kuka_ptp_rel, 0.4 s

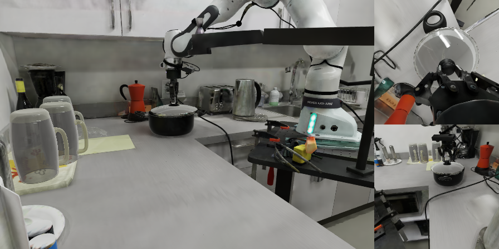R joints -12 34 14 -101 -12 134 -14, 656 10 165, -3 0 -100, -38 92 1, 46. Camera -43 1047 373, 50 -83 -26, -86 -51 0

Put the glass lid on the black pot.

PTP_REL {A1 0.11, A2 0.17, A3 -0.09, A4 0.14, A5 0.04, A6 -0.10, A7 0.37}
GRIP(5.3)
